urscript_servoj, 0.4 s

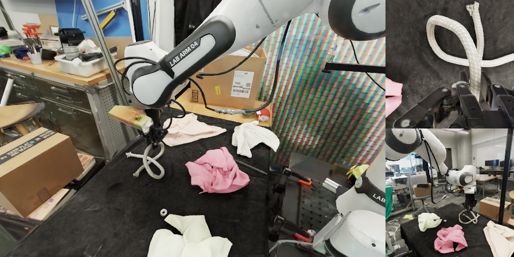R joints 21 38 -10 -92 7 129 100, 672 156 100, -2 -2 -100, 100 0 -2, 16. Camera 292 545 540, 40 -72 -56, -86 -51 4
servoj([0.3663, 0.6637, -0.1673, -1.6013, 0.1233, 2.2436, 1.7398])
rq_move(205)

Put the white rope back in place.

servoj([0.3600, 0.6583, -0.1561, -1.6147, 0.1356, 2.2705, 1.7322])
rq_move(254)
